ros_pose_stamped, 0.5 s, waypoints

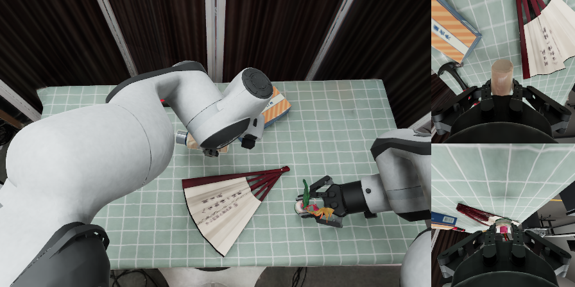R 354 -247 84, -8 80 -59, -100 -10 1, 33. L 522 16 108, 3 30 -95, -99 15 1, 43. Camera 186 -14 890, 39 1 -92, 3 -100 0
right_pose: {position: {x: 0.3535, y: -0.2468, z: 0.0836}, orientation: {x: -0.659, y: 0.601, z: 0.338, w: 0.301}}
right_gripper: {position: 0.0332}
left_pose: {position: {x: 0.5217, y: 0.0157, z: 0.1084}, orientation: {x: -0.644, y: 0.750, z: 0.103, w: 0.111}}
left_gripper: {position: 0.0434}

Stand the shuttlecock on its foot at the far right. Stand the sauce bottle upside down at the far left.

right_pose: {position: {x: 0.4751, y: -0.3264, z: 0.0764}, orientation: {x: -0.524, y: 0.720, z: 0.270, w: 0.366}}
right_gripper: {position: 0.0001}
left_pose: {position: {x: 0.5527, y: 0.1437, z: 0.1186}, orientation: {x: -0.673, y: 0.729, z: -0.094, w: -0.082}}
left_gripper: {position: 0.0038}
